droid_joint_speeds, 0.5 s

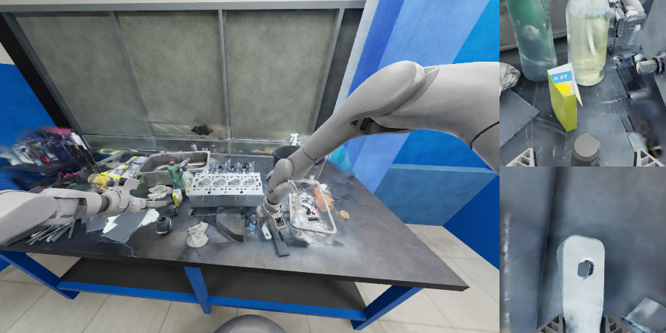R joints 66 -6 -153 -100 -17 11 21, 517 -55 46, 23 8 -97, -33 95 0, 26. L joints 79 62 -34 -111 -62 52 -9, 553 471 164, 72 -12 -68, -16 -99 -1, 69. Base. Camera 51 26 665, 87 -1 -50, 0 -100 2

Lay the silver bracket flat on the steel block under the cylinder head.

[0.42, -0.15, 0.05, -0.49, 0.10, -0.04, 0.10, 0.83, 0.00, 0.00, 0.00, 0.00, 0.00, 0.00, 0.00, 0.42, 0.000, 0.000, 0.000]
